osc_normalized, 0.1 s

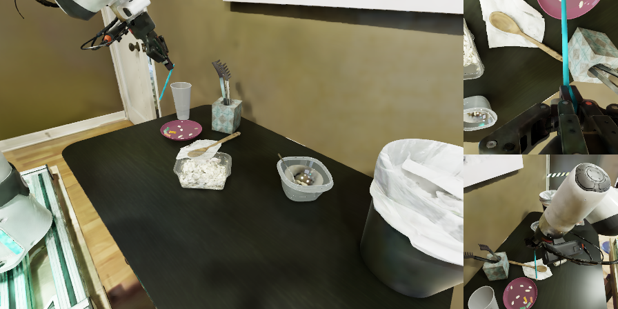R 511 259 324, 49 -20 -85, 64 74 19, 5. Camera 137 -496 519, 56 61 -56, 76 -65 5

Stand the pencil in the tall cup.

[0.040, 0.054, 0.020, -0.021, -0.014, 0.028, 1.00]
